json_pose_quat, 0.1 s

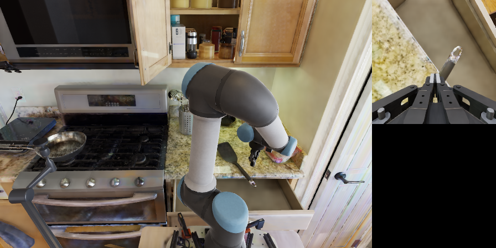R 383 -205 84, 0 0 -100, -81 58 0, 1. Camera -446 150 820, 86 -1 -52, -1 -100 0
{"arm": {"position": [0.383, -0.205, 0.084], "rotation": [0.000, 0.457, -0.889, 0.000], "gripper": 0.001}}

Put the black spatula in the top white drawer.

{"arm": {"position": [0.388, -0.197, 0.084], "rotation": [-0.009, 0.414, -0.910, -0.002], "gripper": 0.041}}
